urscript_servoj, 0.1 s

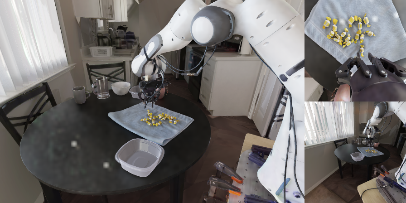R joints 4 46 -23 -90 22 131 23, 674 -182 70, -1 0 -100, 76 65 0, 39. Camera 139 568 509, 51 -75 -41, -83 -56 0
servoj([0.0648, 0.7999, -0.3988, -1.5690, 0.3877, 2.2850, 0.3934])
rq_move(142)

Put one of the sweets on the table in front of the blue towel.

servoj([0.0546, 0.8598, -0.3728, -1.5737, 0.4076, 2.3553, 0.3807])
rq_move(141)
